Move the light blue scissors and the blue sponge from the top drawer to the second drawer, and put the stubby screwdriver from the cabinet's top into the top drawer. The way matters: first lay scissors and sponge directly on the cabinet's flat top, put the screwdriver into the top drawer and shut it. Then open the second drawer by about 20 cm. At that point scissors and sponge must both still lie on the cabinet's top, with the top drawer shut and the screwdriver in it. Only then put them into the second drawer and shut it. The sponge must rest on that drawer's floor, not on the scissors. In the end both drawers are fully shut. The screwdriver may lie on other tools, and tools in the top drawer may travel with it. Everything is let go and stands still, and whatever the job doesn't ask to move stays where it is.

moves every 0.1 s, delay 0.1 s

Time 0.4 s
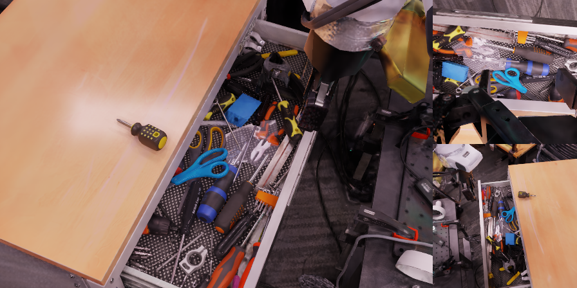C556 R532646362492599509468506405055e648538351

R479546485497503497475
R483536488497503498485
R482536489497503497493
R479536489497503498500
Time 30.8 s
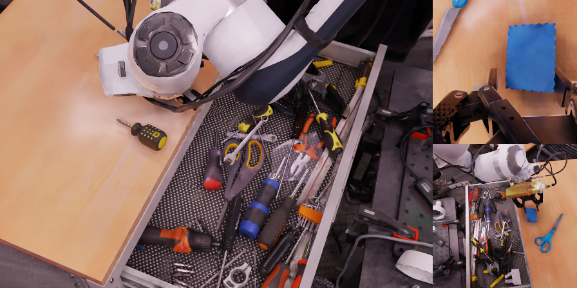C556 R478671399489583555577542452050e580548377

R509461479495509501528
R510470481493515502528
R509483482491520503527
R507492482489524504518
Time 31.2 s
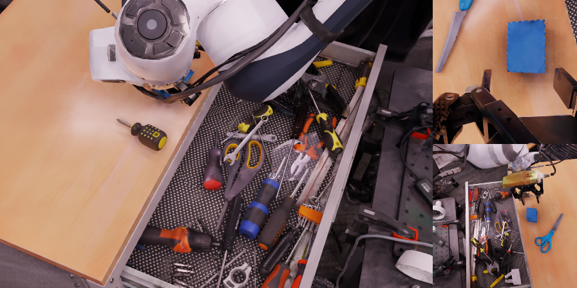C556 R479660393492585553569543442069e584545373

R505498481488525504510
R504500481488526504500
R502502480488526505500
R501503480488526505500
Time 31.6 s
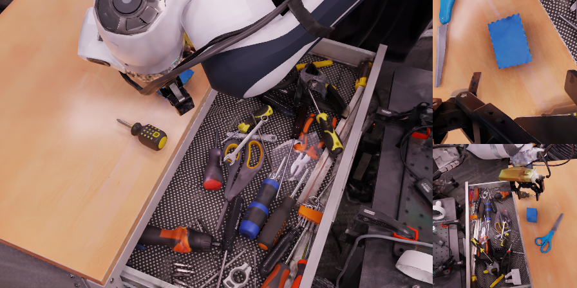C556 R480659389499589546549540423079e584545373

R501503479488526505500
R500503480487526504500
R500502480487526504500
R500502480487526504500
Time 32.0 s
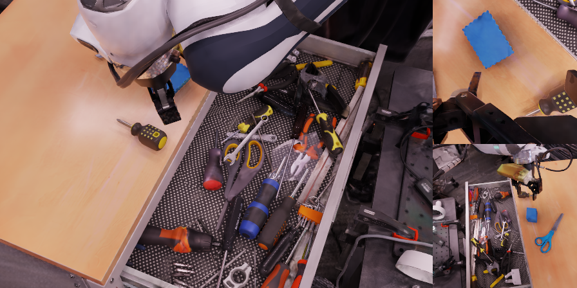C556 R480660385503593537528535411079e583545373

R500502481488526505500
R500502482488526505500
R500501483487526505500
R499501484487526505500
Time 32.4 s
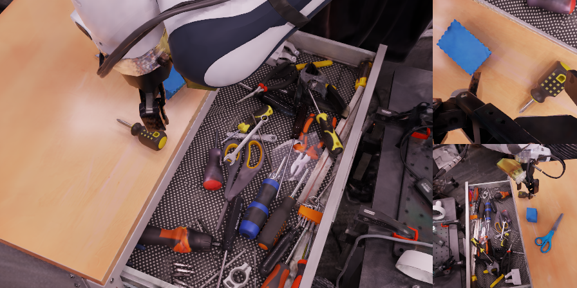C556 R480660380507596526499526403079e583546374

R498501484487526506500
R497501484487526507500
R496500484488525507500
R498500486489522507500
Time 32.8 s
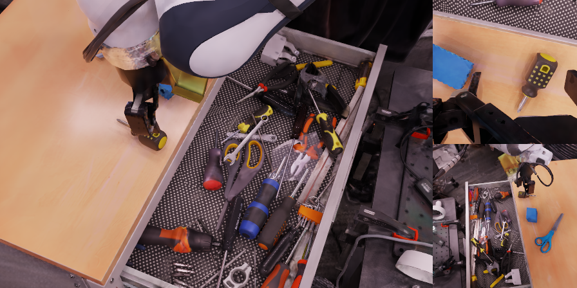C556 R479660376507599516476517404079e583546374

R499500488490519506500
R501500489491518506500
R502500489491517505500
R503499489492517506500
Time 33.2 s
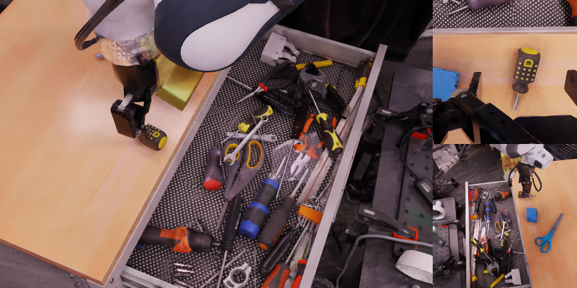C556 R477661372504600506456507411079e583546375

R504498493494513505500
R505497497496508504500
R506496499497505503500
R506495500497503502500
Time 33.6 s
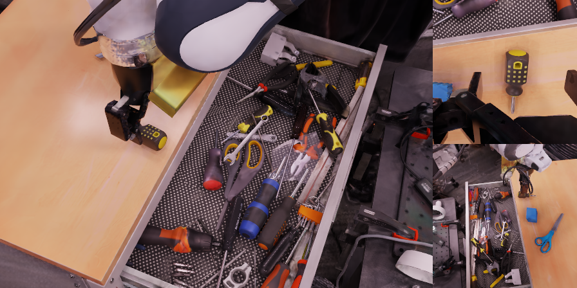C556 R476662370503600502448503415079e583546375

R506495501498502502500
R506496501498502502500
R505496501
R505497500
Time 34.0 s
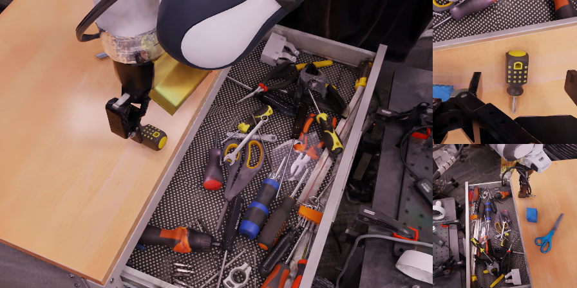C556 R477661370501600501445501416079e584545374

R503498499
hold
hold
R498501499
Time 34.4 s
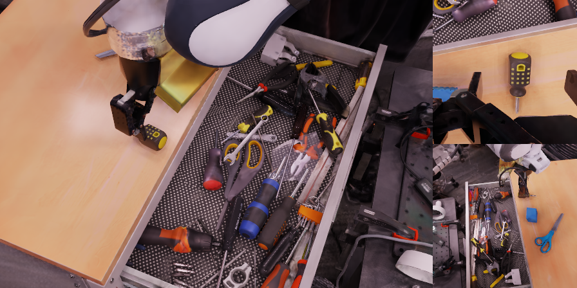C556 R478660370501600501445501416079e586544374

R498501499
R498501499
R498501499
R498502499
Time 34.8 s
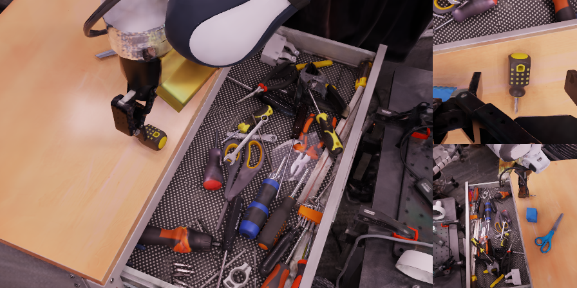C556 R478660370501600501446501416079e586544374

R498502500
R498502500
R498502500
R495509501499500500482
R491517503499500500482
R487525505500500500484
R484530507500500500493
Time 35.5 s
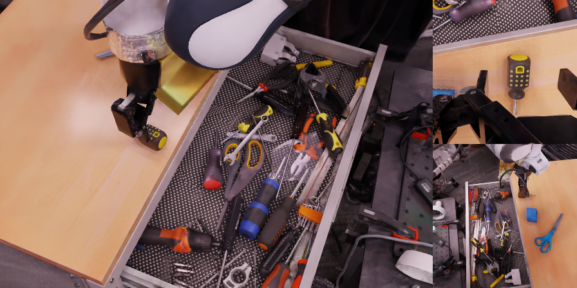C556 R478663370501600499446499416060e584545375

R486530508
R489529508
R492523506
R493517505504500500500
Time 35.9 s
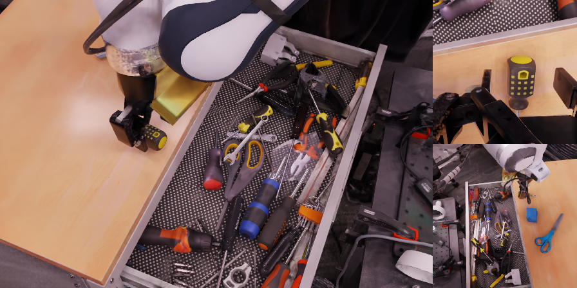C556 R476672371501600497446498416060e580548378

R494511504504500500500
R494507504504500500500
R494504504504500501460
R495502505504501501460
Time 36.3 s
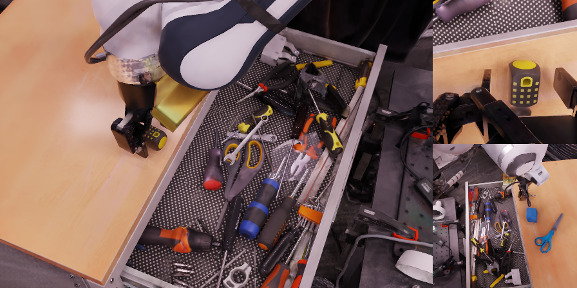C556 R475675371501600496446497416059e578550379

R495501505504501501460
R496501505504501500460
R497501505504501500460
R497501503504501500468
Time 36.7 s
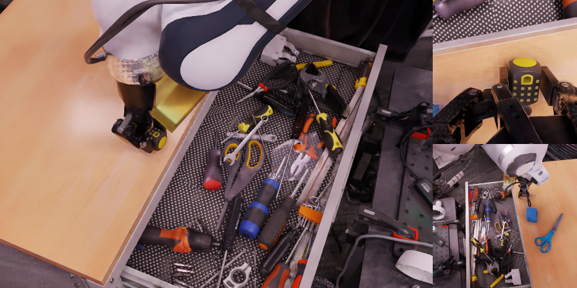C556 R475675371500600498446498416029e578550379

R498501502503500500472
R499501501501500500472
R500501501500500499472
hold
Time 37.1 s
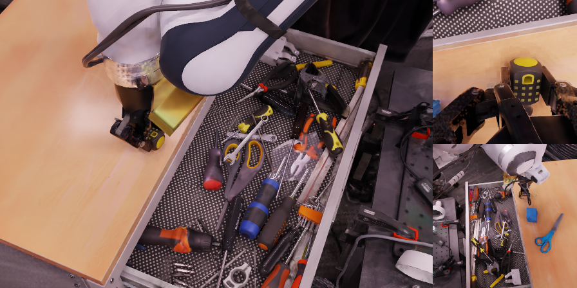C556 R474675372500600500446500416028e577550378

hold
hold
hold
R502492500
R502482500
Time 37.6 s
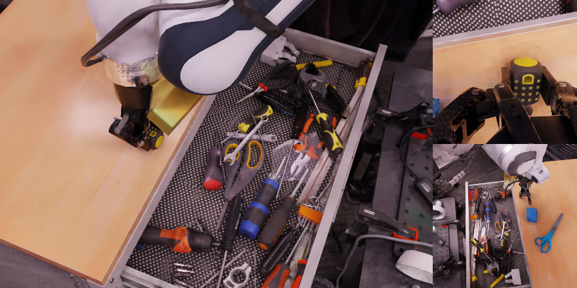C556 R474675372500600500446500416028e577550378

R502467500
R501453499
R503457497
R505467495
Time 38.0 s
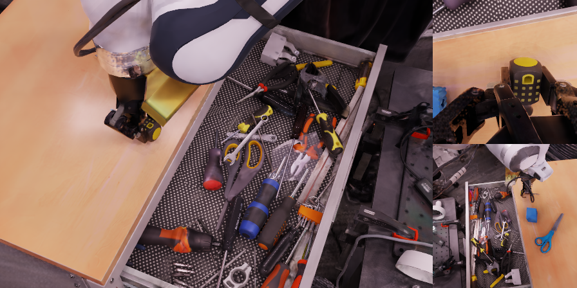C556 R472668373501600502445502417028e578549377

R507480494
R508489495
R508492495
R507493496
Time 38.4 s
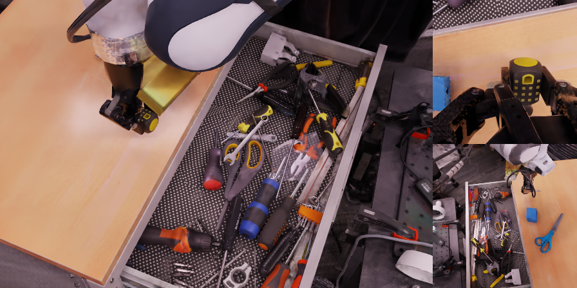C556 R473664372501600501445501416028e580548376

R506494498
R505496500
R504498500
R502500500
